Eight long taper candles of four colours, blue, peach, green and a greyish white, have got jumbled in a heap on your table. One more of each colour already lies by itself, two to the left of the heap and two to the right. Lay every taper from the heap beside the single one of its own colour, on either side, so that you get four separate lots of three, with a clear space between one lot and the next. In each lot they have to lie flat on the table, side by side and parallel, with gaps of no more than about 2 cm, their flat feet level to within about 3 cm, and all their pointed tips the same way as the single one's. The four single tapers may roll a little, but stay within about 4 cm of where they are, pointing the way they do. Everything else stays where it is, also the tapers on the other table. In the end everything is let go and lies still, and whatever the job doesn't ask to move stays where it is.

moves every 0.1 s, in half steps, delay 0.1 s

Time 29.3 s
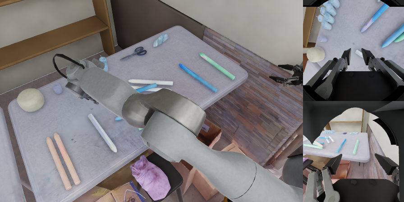C552 R634671428428527564567502574099e726682303 L436681394484591538585533458035e508587302

L651522605475574518500e546510578
L633522582477564514500e544510565
L612520558479554511500e537510551
L582516539485540509500e529510537
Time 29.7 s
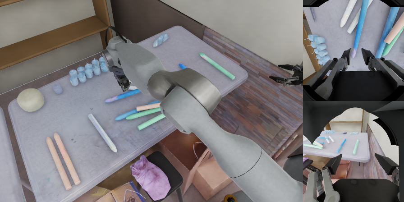C552 R634671428428527564567502574099e726682303 L465685413490596528548529417035e516588316

L549508523491522506500e518502520
L521504508496508502500e506500509
L506504501
hold
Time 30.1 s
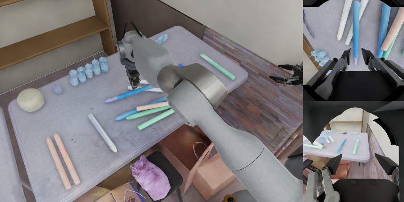C552 R634671428428527564567502574099e726682303 L473687417490597524535526410035e520590321

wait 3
L502524508
L501548514
L501562517
L498556518
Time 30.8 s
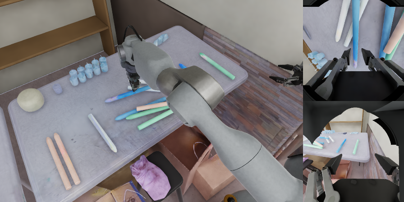C552 R634671428428527564567502574099e726682303 L473693418490597523534525410035e520594323

L497542517e490544508
L499534513e490538505
L502522513
L499516509
